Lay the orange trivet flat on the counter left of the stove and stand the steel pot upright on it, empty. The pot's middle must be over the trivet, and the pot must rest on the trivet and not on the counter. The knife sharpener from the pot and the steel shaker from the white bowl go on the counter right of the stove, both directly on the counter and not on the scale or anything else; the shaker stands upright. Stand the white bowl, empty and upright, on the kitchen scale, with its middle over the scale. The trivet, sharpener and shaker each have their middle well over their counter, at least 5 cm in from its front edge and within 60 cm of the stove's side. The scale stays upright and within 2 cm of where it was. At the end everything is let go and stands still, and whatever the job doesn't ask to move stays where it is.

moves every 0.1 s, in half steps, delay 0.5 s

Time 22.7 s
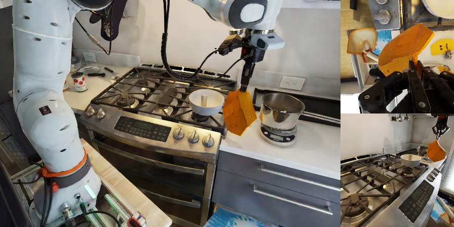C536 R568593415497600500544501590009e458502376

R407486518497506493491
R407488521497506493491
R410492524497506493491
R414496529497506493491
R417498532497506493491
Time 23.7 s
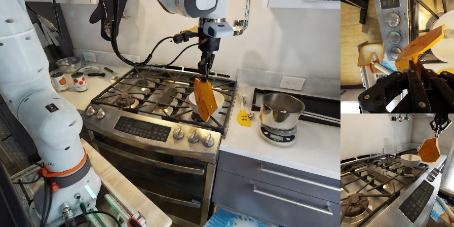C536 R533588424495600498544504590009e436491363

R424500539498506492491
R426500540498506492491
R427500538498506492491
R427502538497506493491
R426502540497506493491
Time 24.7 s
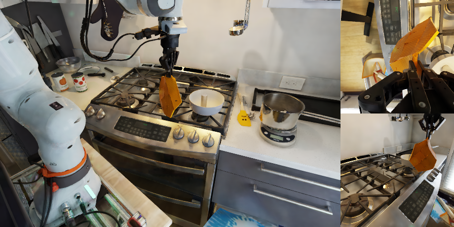C536 R499589439495600495544507589009e425489355

R419500547501508498491
R418500549501508498491
R418500549501508498491
R418500549503508499491
R415500549502508501491
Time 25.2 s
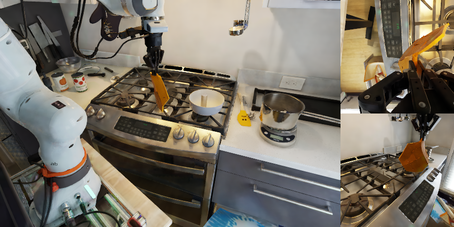C536 R483590446496600493544508589009e422489354

R418500549502508501491
R417500550502508501491
R417500553500508500491
R418500556500508500491
R417500560500508500491
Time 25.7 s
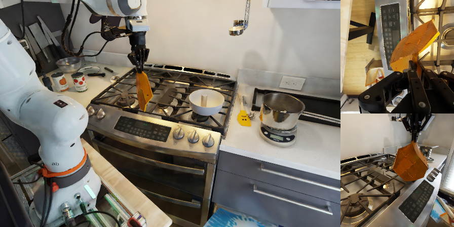C536 R467590454497600492544508589009e419489354

R417500565501508503491
R417500568501508503491
R419502569501508503491
R416502569501508503491
R415502571499508504491
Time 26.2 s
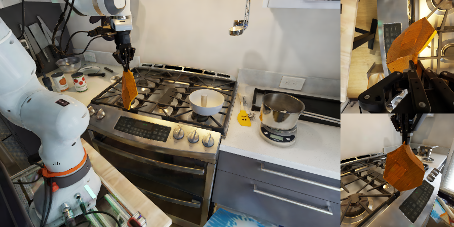C536 R450591460497600492545509589009e418489355

R412502569499508504491
R410504568498508503491
R409504565498508503491
R407504561498508503491
R407504558498508503491
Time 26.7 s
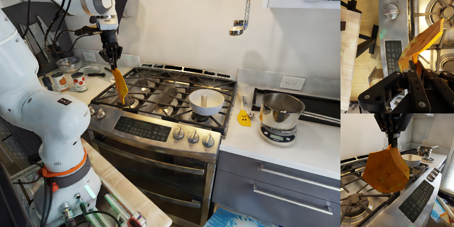C536 R434591467497600492545509589009e417490359

R406504556498508503491
R405504550498508503491
R404506547498508503491
R404506544498508503491
R403508542496508502491
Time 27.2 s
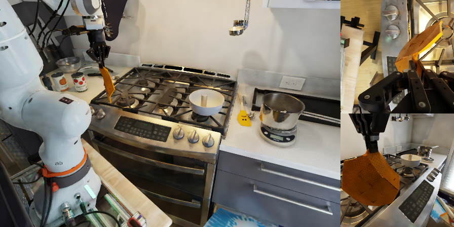C536 R415593475496600491546510588009e418490366

R402508541497508501491
R403510539497506501491
R404510537497506501491
R403510534498506499491
R406510534498506499491
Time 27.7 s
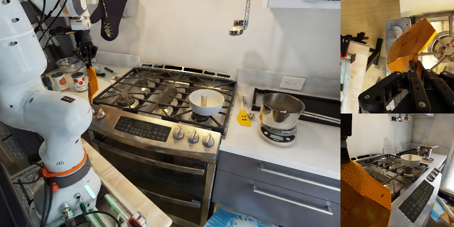C536 R399594479495599490546511588009e417491371

R404512533498506499491
R404512533498508499491
R403512534498508499491
R403518534498508499491
R402524536498506499491
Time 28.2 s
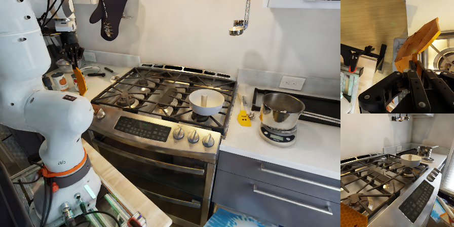C536 R379596481493599489546513588009e416493378

R403528534498506499491
R419550533497506501491
R433570533499508502491
R448582535500508500491
R465594535500508500491
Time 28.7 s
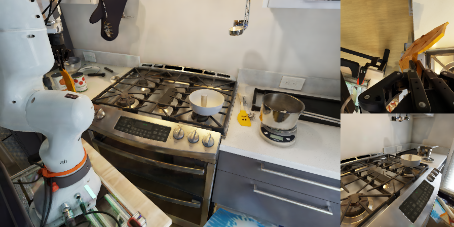C536 R363597482493599488547514587009e414496384

R476600532502506501491
R486602532502506501491
R500600543503506499491
R513596554503506499491
R518590560504506498491
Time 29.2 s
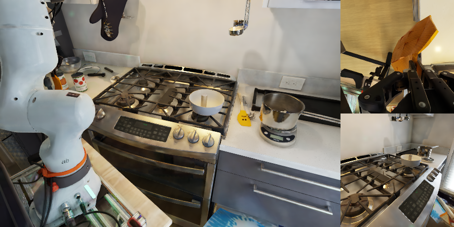C536 R351607482493599486547516587009e412501393

R523574578503506499491e484554561
R528560592e483558563
R528550602
R528550602
R531556599
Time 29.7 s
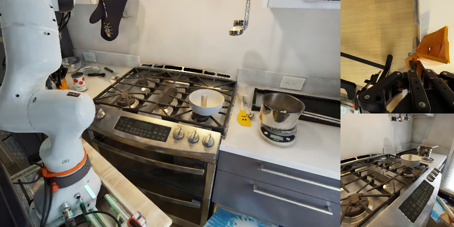C536 R352625486492599485547517586009e412507403

R531558595
R534566590497500498491
R537572586
R534572580
R533572577
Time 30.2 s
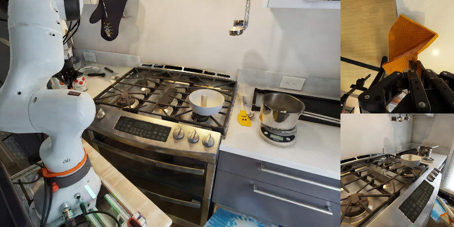C536 R358632498491599486549516586009e412514410

R532568569
R529560562
R526554555
R521544548
R519538541
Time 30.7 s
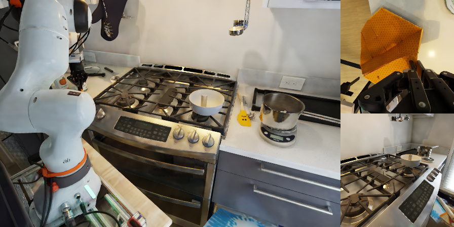C536 R366643511490598485549518585009e413525420

R517534535
R515532532
R516532530
R517532528
R517532528
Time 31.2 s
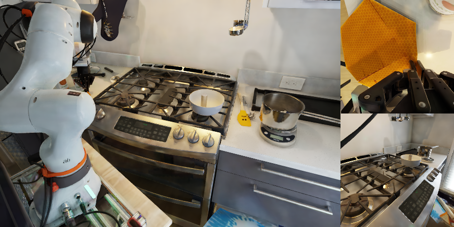C536 R369650518490598485549518585009e413534425

R517530525
R515526522
R514522519
R513520516
R512518515
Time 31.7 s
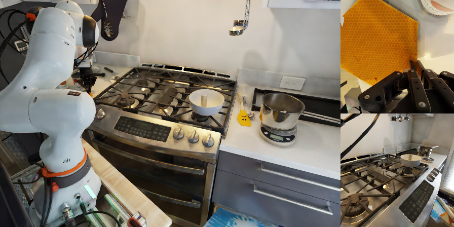C536 R371652521489598485549518585009e413537427

R512518515
R511518512
R510518511
R504514508
R501508506
